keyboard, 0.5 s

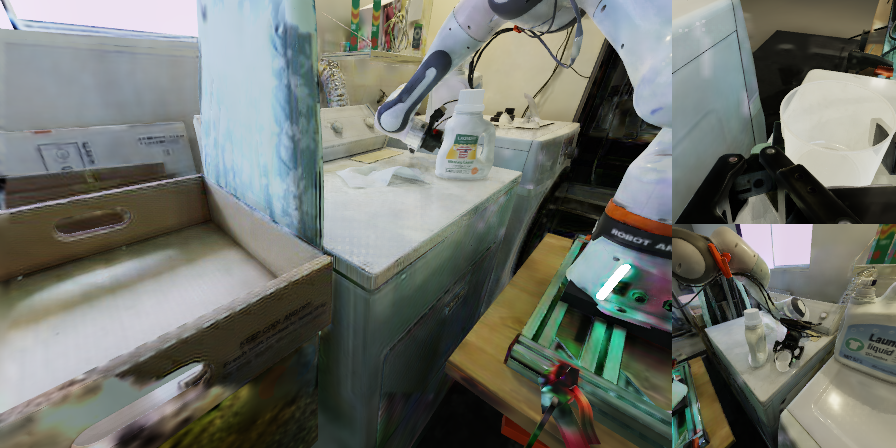R 443 217 887, 86 33 -38, -40 0 -91, 63. Camera 247, 0 46 89, 100 1 0

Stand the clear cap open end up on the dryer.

> f1 s1 z25
